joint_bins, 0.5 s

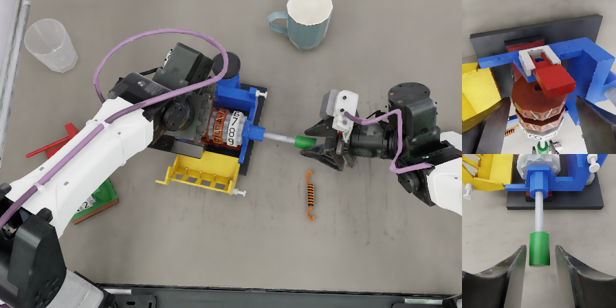R joints 20 91 38 20 -51 -28, 299 -63 86, 21 92 -33, 97 -22 0, 35. L joints -28 96 72 -49 -11 -105, 335 122 96, 34 3 -94, 92 -21 32, 78. Camera 14 6 891, 31 8 -95, 3 -100 -7

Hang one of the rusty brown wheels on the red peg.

128 128 128 128 128 128 100 128 127 126 129 127 128 216
